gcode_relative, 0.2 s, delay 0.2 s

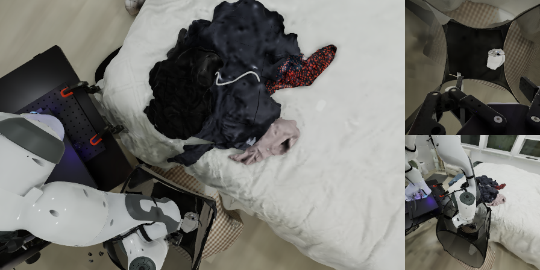R 173 -541 140, 1 -2 -100, 63 -78 2, 87. Camera 476 -345 1136, 2 3 -100, 84 -54 0

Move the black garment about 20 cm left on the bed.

G91 G1 X3.4 Y3.7 Z46.6 A0.1 B0.2 C0.2 S87.4
